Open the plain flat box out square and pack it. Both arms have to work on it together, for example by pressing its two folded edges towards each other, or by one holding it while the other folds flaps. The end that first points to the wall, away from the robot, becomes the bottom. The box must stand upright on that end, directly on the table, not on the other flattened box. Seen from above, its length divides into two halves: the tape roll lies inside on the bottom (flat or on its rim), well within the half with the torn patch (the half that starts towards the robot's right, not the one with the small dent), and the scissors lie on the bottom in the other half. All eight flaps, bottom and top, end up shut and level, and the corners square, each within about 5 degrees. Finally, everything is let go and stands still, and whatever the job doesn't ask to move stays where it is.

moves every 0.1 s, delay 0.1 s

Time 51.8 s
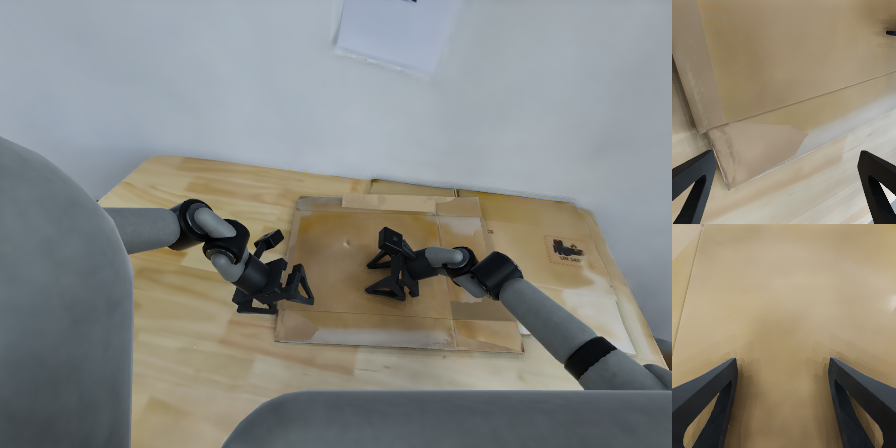C547 R517645348420558510512499599060e592591262 L478638327560580496579440492090e421540280

R493492490507500492500 L488501487497499487500
R489493486511500488500 L488503492498500488500
R486491483513499487500 L488504493498500489500
R489493483513500487500 L487505492498499490500
R491494486512500488500 L489505492498499491500
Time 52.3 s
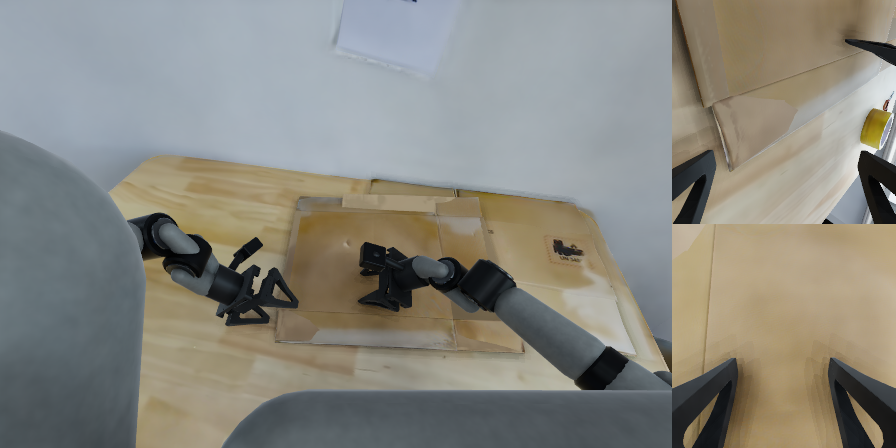C547 R513644341433571522511480597060e595589259 L475637323577563494563422493090e418541276

R491494488510500490500 L489505493498500493500
R495494494506500494500 L492505496499500496500
R498498498503500498500 L495504498
R501502502 L497503498
R501502503 L496503498
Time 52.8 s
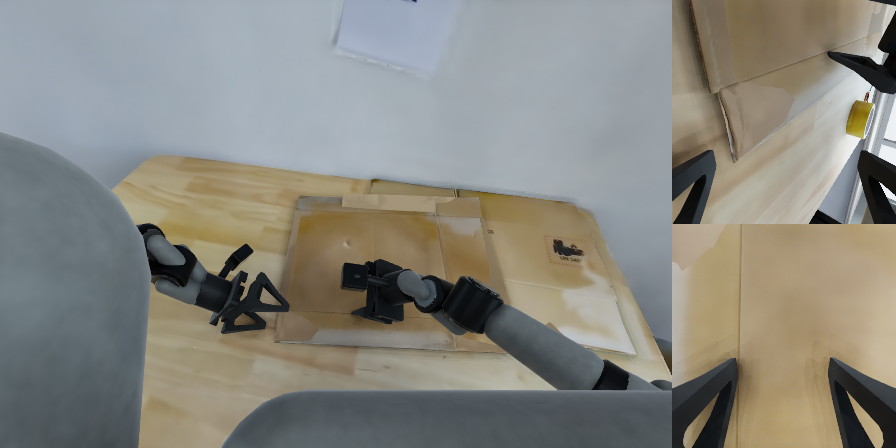C547 R510644337440575528508471595060e596589257 L473637322582557493556418494090e418543275

R500504501 L496503498
R501506501 L497503498
R501508500 L499502499
R502510499
R503511498
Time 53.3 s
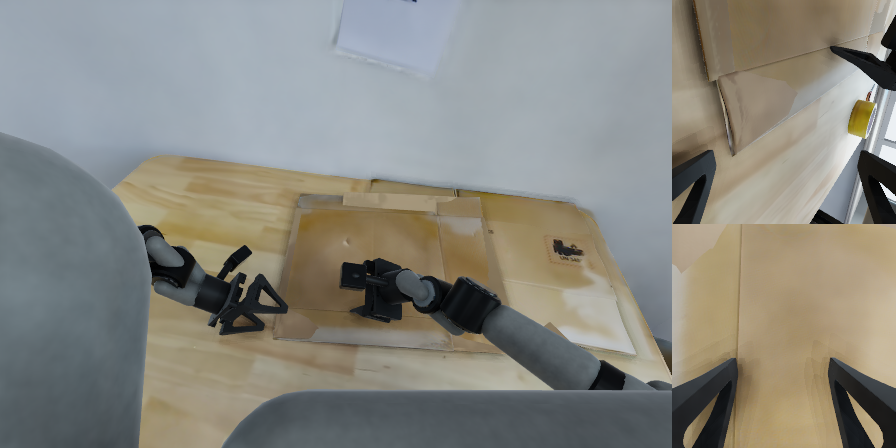C547 R509644338439574529508469595060e595589257 L472638322582557493557418495090e418543275

R504513497
R505513497
R505513496
R506513496498501498500
R506512496498501498500
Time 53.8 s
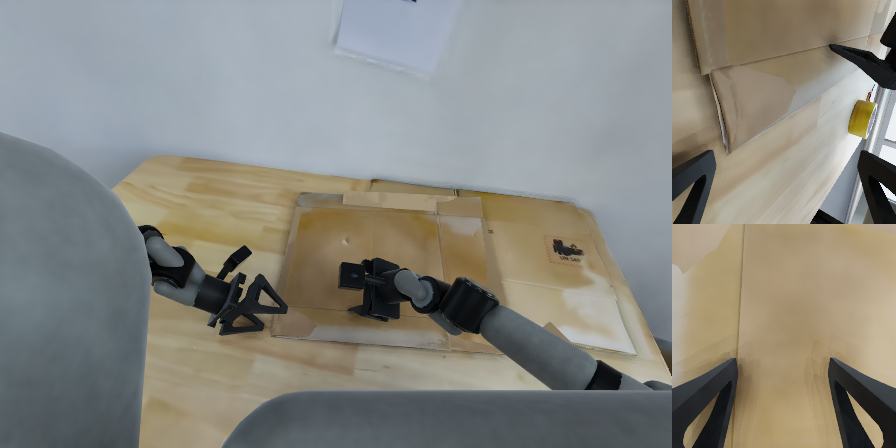C547 R508644338439573530508468594060e595590257 L472638322582557493557418495090e418543275

R507512496498501498500
R507512495498501498500
R507513495498501498500
R507512496498501498500
R507512495498501498500
R507514495498501498500
R508515495498501498500
R509516495497501498500
R510517495497501498500
R510517495497501497500
R510517495497501497500
R510517495497501497500
